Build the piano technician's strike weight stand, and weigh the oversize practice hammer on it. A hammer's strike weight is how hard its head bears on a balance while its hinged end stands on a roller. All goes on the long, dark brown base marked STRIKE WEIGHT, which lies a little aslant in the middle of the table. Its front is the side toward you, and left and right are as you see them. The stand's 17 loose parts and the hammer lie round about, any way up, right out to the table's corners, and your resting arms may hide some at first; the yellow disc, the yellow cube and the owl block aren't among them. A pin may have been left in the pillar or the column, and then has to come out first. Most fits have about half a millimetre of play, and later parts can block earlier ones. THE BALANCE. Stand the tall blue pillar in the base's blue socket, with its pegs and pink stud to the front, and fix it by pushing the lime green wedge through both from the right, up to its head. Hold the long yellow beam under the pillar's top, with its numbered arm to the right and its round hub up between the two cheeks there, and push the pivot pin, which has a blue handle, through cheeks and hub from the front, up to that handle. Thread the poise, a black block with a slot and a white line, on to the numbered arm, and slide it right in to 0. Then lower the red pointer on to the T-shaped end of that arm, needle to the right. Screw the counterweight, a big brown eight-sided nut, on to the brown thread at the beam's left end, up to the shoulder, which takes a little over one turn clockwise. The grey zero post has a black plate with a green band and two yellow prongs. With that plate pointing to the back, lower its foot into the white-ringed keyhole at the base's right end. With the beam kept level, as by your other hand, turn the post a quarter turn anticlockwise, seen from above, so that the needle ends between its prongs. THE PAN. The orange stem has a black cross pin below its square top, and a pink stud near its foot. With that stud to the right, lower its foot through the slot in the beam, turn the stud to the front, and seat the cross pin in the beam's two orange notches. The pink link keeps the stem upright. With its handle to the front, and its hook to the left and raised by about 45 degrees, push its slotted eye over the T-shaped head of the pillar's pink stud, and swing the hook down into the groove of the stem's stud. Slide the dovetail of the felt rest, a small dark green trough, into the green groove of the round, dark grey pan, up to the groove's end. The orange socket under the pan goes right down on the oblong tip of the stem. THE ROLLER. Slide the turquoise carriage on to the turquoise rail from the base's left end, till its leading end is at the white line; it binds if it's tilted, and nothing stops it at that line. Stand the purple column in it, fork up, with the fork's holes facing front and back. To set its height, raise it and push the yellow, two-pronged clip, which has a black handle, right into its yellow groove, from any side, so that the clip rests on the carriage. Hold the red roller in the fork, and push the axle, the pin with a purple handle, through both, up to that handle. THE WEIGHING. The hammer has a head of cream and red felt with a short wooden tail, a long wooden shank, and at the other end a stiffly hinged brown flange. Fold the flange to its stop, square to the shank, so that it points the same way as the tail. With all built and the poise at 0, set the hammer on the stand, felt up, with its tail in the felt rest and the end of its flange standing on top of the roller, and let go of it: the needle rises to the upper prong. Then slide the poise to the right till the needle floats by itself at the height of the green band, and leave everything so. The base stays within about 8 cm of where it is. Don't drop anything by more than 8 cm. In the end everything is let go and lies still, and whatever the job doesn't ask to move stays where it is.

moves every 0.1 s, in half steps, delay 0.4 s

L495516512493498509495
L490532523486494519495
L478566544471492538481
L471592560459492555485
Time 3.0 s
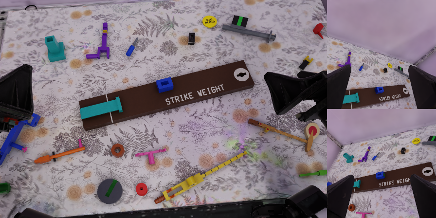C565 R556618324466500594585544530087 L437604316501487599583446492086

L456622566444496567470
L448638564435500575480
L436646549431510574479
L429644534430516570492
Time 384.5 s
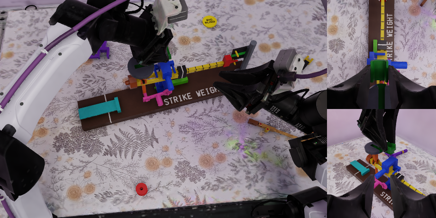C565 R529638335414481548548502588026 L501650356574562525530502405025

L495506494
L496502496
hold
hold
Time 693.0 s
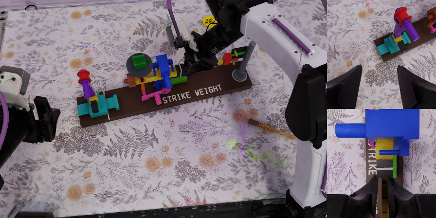C565 R511674361428567481475500597015 L434650321516542589598500482053

R511502509
R511502509
R515502509
R519502508
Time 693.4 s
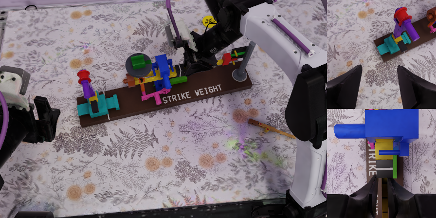C565 R511674361428567482476500597015 L434650321516542589598500482053

R521502508
R519502508
R515502507
R512502505
R512502505
R512502505
R510502505
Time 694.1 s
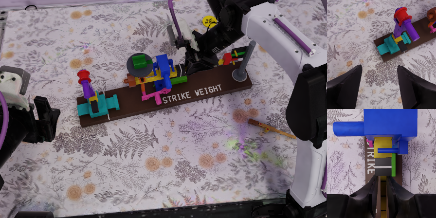C565 R512674361428567482475499597015 L434650321516542589598500482053

R508500505
R502500504
hold
R498500504
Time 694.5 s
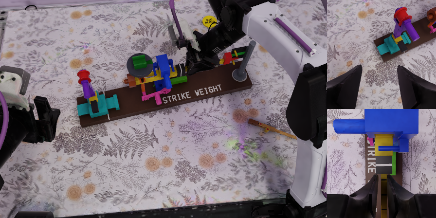C565 R513674361428567482475499597015 L434650321516542589598500482053

R498500504
R498502504
R498504502
R498504502
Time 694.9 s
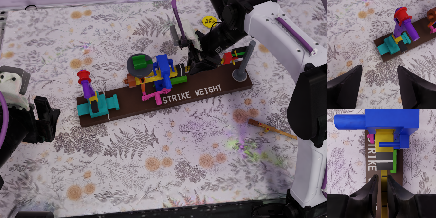C565 R513674361428567482475499597015 L434650321516542589598500482053

R500508500
R500508500
R500508500
R500504500
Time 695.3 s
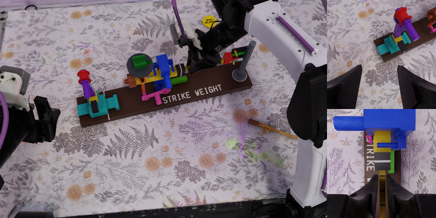C565 R513673362428567482475498597015 L434650321516542589598500482053

hold
hold
hold
R500480498
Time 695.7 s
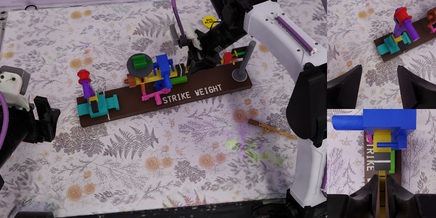C565 R513674362428567482475499597015 L434650321516542589598500482053

R500458498
R502440496
R505432494
R517440489496502498500
R527448488496504496500
R549452488495508494500
